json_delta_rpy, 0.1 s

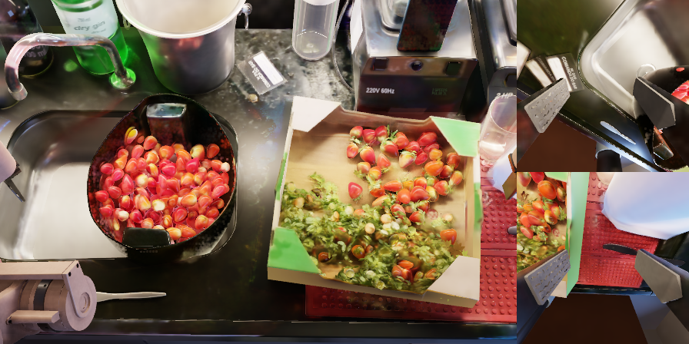R 418 -420 132, -1 -1 -100, 2 -100 1, 82. L 432 425 80, 2 3 -100, 66 -75 0, 82. Camera 66 18 896, 46 -2 -89, -4 -100 0

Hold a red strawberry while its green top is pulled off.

{"right": {"position": {"x": 3.2, "y": 4.4, "z": -0.3}, "rotation": {"roll": 0.0, "pitch": -0.1, "yaw": -0.5}, "grip": 0.50}, "left": {"position": {"x": 1.2, "y": -4.7, "z": 2.1}, "rotation": {"roll": -0.4, "pitch": 0.0, "yaw": -1.8}, "grip": 0.52}}
